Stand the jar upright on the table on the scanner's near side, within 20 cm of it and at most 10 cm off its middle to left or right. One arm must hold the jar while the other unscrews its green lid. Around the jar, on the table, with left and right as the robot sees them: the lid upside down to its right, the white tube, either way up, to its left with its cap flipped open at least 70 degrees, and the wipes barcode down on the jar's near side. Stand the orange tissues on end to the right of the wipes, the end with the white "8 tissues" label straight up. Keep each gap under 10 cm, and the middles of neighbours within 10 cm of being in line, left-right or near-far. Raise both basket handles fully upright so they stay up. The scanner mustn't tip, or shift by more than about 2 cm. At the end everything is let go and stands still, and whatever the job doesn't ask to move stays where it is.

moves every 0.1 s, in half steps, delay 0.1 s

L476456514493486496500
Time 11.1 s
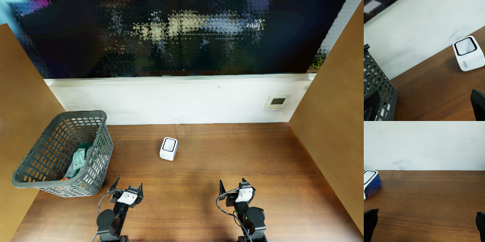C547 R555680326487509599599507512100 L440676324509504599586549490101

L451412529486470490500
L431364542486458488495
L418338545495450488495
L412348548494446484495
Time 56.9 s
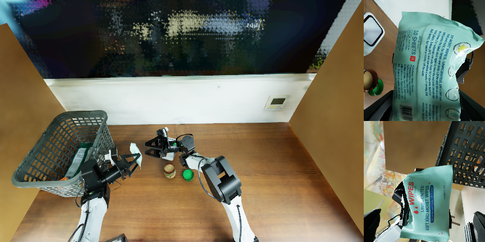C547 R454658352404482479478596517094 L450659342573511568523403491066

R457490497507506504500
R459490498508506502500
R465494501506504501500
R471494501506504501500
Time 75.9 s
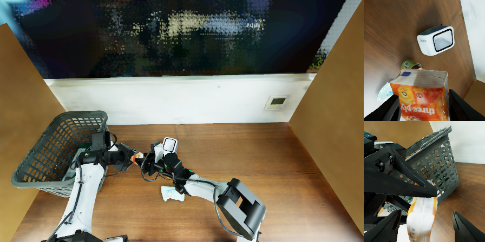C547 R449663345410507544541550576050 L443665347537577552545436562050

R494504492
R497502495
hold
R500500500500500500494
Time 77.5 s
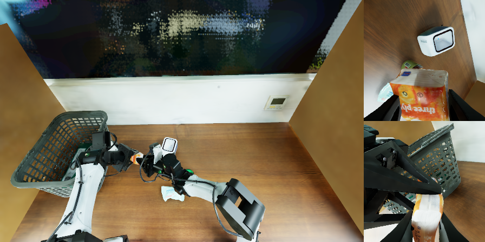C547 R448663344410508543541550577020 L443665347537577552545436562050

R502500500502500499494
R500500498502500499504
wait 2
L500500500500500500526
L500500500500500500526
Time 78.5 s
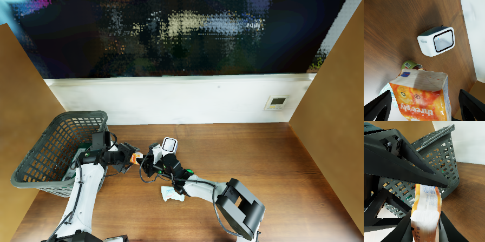C547 R448663344410508543542547578020 L443665347536577552545436562074

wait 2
R528498488
R553496476
R573488463
R582472463
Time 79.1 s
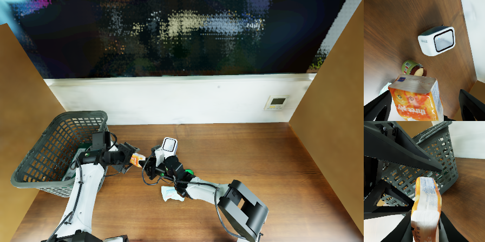C547 R452666342410511543543548576020 L443665347536577552545437563075

R581496473496496484500 L463462499506502518500
R581528483489492462500 L426426498510504534500
R582544488486488449500 L394394504516506550500
R580540487491484446500 L372392507520504559500
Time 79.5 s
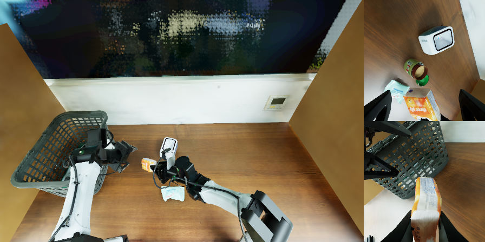C547 R467672337414530541550549571020 L439657345533579552551439561075

R575524490495482447500 L363406504515506562500
R571506497499480448500 L357414501511506563500
R581506500498482444500 L347432502508508560500
R590514502495486437500 L341446501505510555500
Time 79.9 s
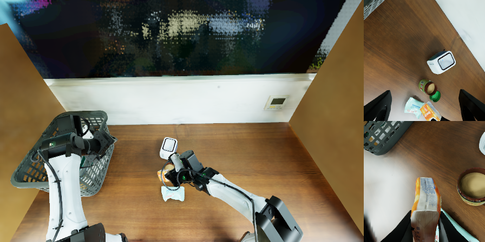C547 R482685333430567526563541566020 L419638345512579560567449554075

R604532506492496426500 L335476499499514545500
R615550511490506417500 L335498499496518538500
R615566500479514412500 L341534499492526531500
R614570490471522412500 L356558498490534524500
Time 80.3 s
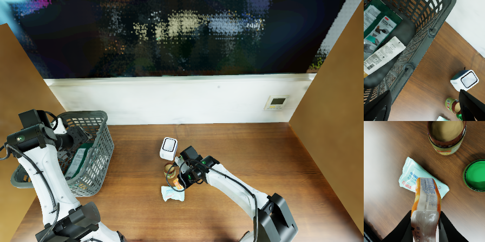C547 R500692327464593511575522562020 L393633345497580560578464552075

R580572495479520437500 L378590500482544520500
R549576500489516460500 L396608502481550518500
R526566503497510479500 L421628503475556518500
R519564497498506485500 L435638502470560519500
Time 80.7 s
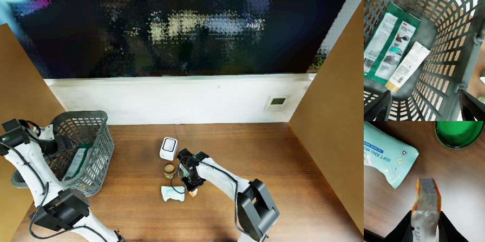C547 R511703325495600500584504554020 L373648346500585552589476539075

R516552496497504489500 L455652499464564520500
R512542493496502491500 L464670495455566522500
R510530494498502493500 L482678491448568524500
R510526494498500493500 L494678490446570527500
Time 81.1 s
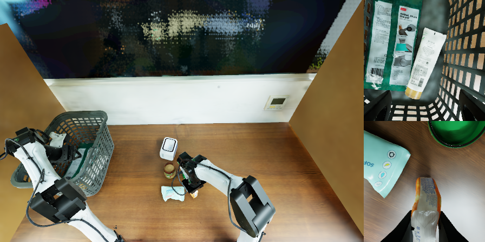C547 R512710326498600500585502552020 L367670347506593537599488513075

R510520494498500493500 L502650490455556522500
R510518492498500493500 L500624484467538516500
R510516492497500495500 L493586480477520509500
R510514494497500495500 L493562478484510504500
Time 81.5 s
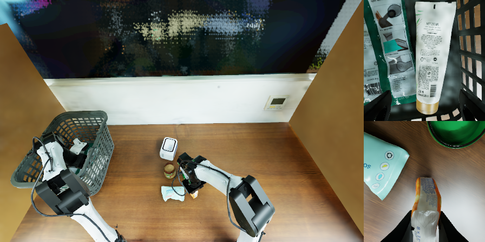C547 R513711326498600500586502552020 L368691348504598519599499486075

R508512494497500495500 L492540482489504501500
R508512494497500495500 L498534483490502499500
R507512496 L498524485492500500500
R505510497 L498524485492498498500
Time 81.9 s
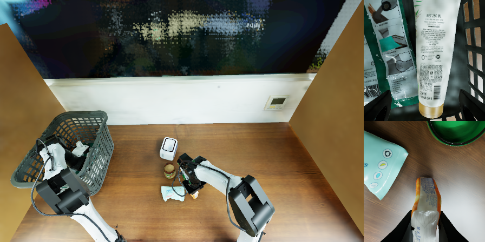C547 R513712325499600499586501552020 L367695348502599516599501483075

R504506499 L497522487492498498500
R504506499 L497522487492498498500
R503504497 L499520489492500498500
R502504499 L500518492
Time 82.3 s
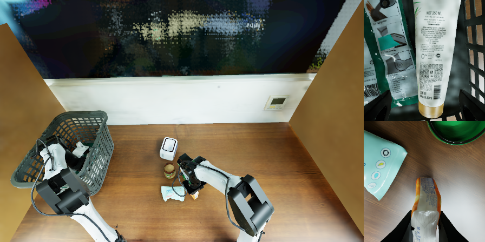C547 R513712325499600499586501552020 L367696347502599515599500483075

R502504499 L500514494
R502502499 L501508496
R502502499
R502502499
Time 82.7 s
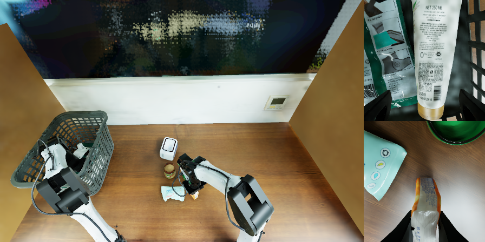C547 R513712325499600499586501552020 L367698346503599513598499483075

R502502499
R502502499
R502502499
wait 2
R502502499500500498517 L507514498500502498500
R502502499500500498517 L514528495501506496500
R500500500500500500510 L516536494503506497500
R491488504 L515530498504506499500
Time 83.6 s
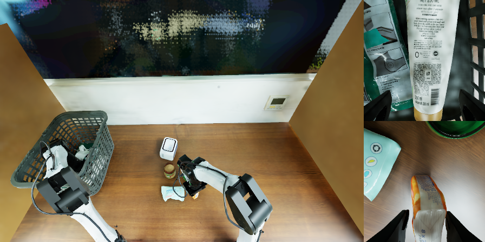C547 R515714324503600498586499552035 L369703345505599510598497481075

R488474505502500507500 L512522501506506500500
R489462503502500507500 L507514506508504500500
R486434507504500507500 L504508509510502502500
R480406515508500510500 L504508509510502502500
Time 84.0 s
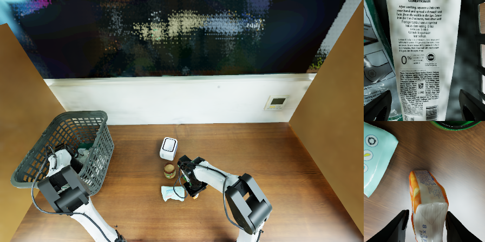C547 R516714323505600495586498552035 L370711343506599509598496479075

R476382521511500513500 L502504507508500500500
R476372521513500516500 L502500509508500500500
R479404517513500516500 L499496510508500502500
R480440515511500513500 L501496511508500500500
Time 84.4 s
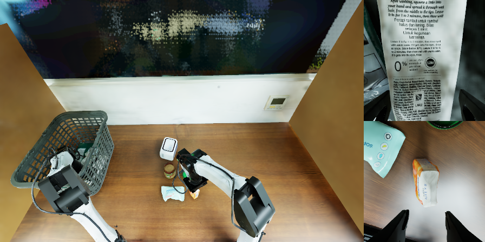C547 R516700324505600495586498552035 L370714343506599510598496479075

R485466509508500510500 L501494511508500500500
R486472507506500510500 L501494511506500500500
R486474507506500510500 L501492511506500500500
R486474507506500510500 L501492511506500500500
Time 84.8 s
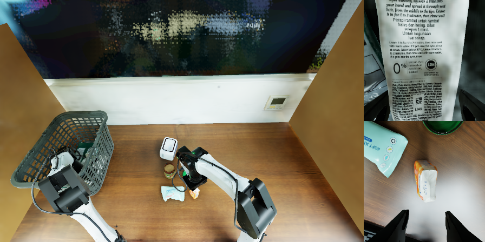C547 R515697325504600497586498552035 L370715343506599510598496479075

R488476505506500510500 L501492511506500500500
R491482502504500507500 L499492510506500500500
R494488500 L500492508506500500500
R496496501 L500492508506500500500
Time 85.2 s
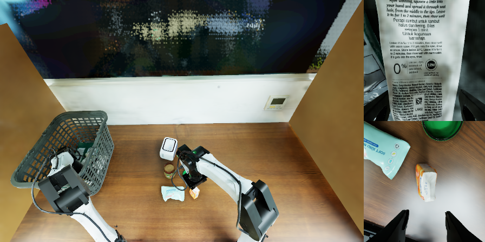C547 R514694326502600500586499552035 L370715343506599510598496479075

R498500500 L502492507
L503494505
L501494502
L500494500
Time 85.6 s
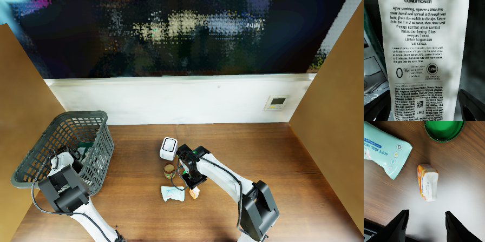C547 R514694326500600499586500552035 L370715345506599512598496479075

L500494498
L500494498
L500494498
L500496498
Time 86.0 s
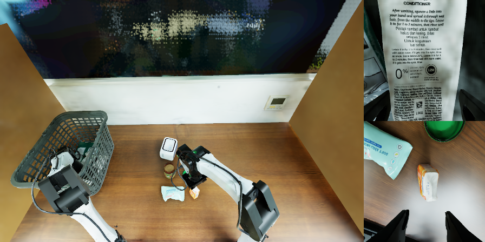C547 R514694325500600499586500552035 L371715345507599513598496479075

L499496498
L499496498
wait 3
L498498500500500502466
L498498500500500502466
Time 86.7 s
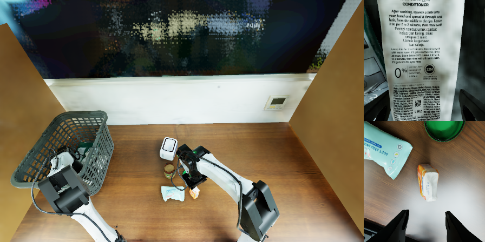C547 R514694325500600499586500552035 L371714345507599513598496479066

L498500500500500502483
L498502500500500502491
L498500500500500502491
L496500499500500502491
